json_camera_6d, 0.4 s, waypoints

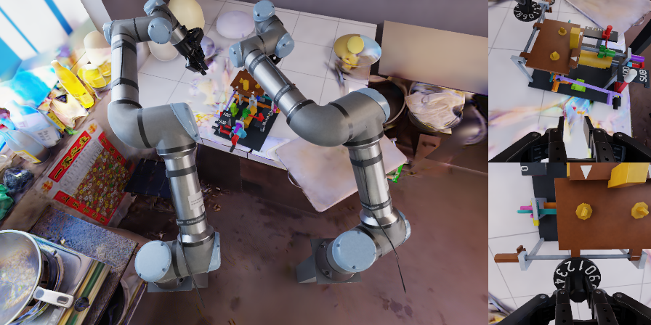R 109 -445 1197, 14 24 96, -90 -37 22, 23. L -176 -410 1163, 48 50 72, -23 87 -44, 30. Camera 1068, -2 -47 -89
{"right": {"position": [0.109, -0.445, 1.197], "rotation": [-0.411, 0.896, -0.169, -0.901, -0.372, 0.223], "gripper": 0.023}, "left": {"position": [-0.176, -0.410, 1.163], "rotation": [0.847, -0.043, -0.530, -0.232, 0.867, -0.441], "gripper": 0.030}}

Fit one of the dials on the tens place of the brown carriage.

{"right": {"position": [-0.014, -0.414, 1.163], "rotation": [-0.223, 0.954, -0.201, -0.971, -0.200, 0.128], "gripper": 0.000}, "left": {"position": [-0.176, -0.409, 1.163], "rotation": [0.847, -0.043, -0.530, -0.232, 0.867, -0.441], "gripper": 0.029}}
